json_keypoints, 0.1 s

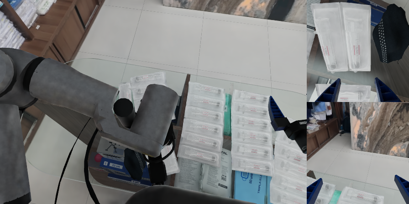R 439 -312 213, 93 27 -26, 28 -96 3, 102. L 274 54 100, 8 4 -100, -40 92 0, 46. Camera 130 20 730, 41 7 -91, 18 -98 0
{"right": {"points": [327.2, -343.4, 244.0, 421.4, -252.9, 211.3, 455.9, -370.1, 214.9]}, "left": {"points": [264.9, 49.2, 220.0, 261.1, 84.2, 100.5, 287.5, 23.2, 100.3]}}

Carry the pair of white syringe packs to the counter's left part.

{"left": {"points": [265.4, 49.2, 207.0, 262.0, 83.3, 87.5, 288.1, 23.5, 87.5]}}
